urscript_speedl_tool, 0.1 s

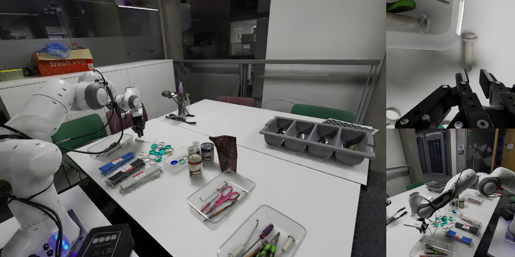R -413 572 1200, 0 100 0, 37 0 93, 23. Camera 627, -3 41 91, 100 7 0

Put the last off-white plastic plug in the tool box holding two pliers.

speedl(in_tool([-0.004, -0.006, -0.001, 0.00, 0.00, 0.00]), a=5)
rq_move(187)
